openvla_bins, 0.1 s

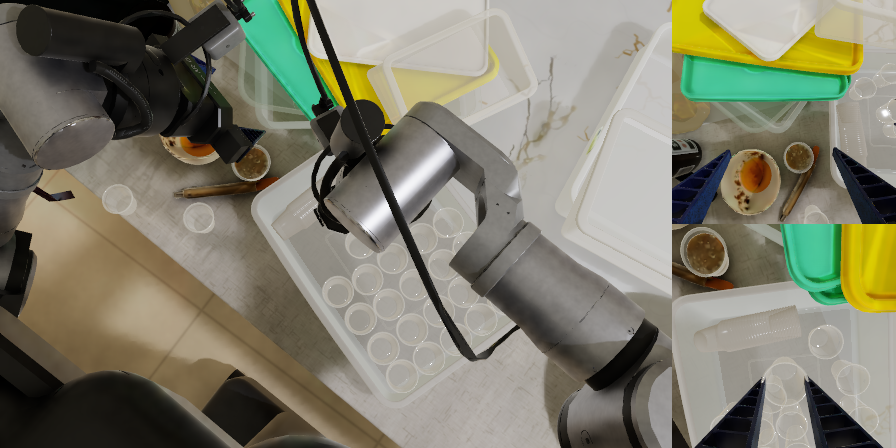R 30 -29 759, -13 -1 99, 87 -48 11, 40. L -125 -151 707, 44 -17 88, 62 77 -16, 103. Camera 821, 0 -22 -97

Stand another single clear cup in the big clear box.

128 128 128 128 128 128 89 128 128 128 128 128 128 255
